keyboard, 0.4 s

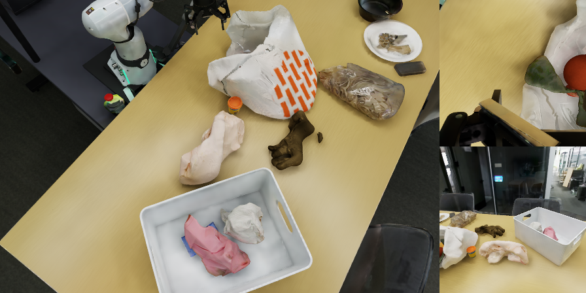R -30 837 874, 14 98 -15, 99 -12 11, 88. Camera 1012, 0 89 45, 100 0 0

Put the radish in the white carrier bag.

-
